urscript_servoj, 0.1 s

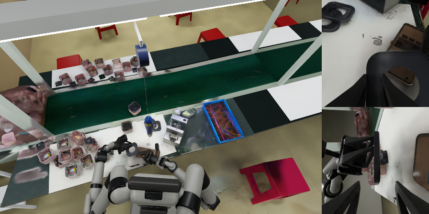R joints 17 39 -45 -122 85 20 -1, 259 132 82, 33 92 -19, -2 -20 -98, 47. L joints 42 39 31 -136 9 17 -76, 320 213 77, 32 -77 -56, -90 -43 9, 20. Camera -82 -20 1304, 51 3 -86, 8 -100 2
servoj([0.2970, 0.6830, -0.7883, -2.1326, 1.4817, 0.3448, -0.0123]) # right
rq_move(121) # right
servoj([0.7318, 0.6880, 0.5473, -2.3674, 0.1651, 0.2990, -1.3285]) # left
rq_move(197) # left

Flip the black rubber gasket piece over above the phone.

servoj([0.2683, 0.6549, -0.8076, -2.0926, 1.4743, 0.3368, -0.0263]) # right
rq_move(118) # right
rq_move(231) # left
